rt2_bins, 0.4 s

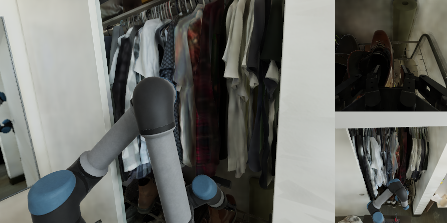R 515 -337 -70, 68 -3 -74, -5 -100 0, 40. Camera -138 -540 494, 79 59 -18, 59 -81 -6

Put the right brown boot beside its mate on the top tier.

0 138 129 120 129 132 128 255
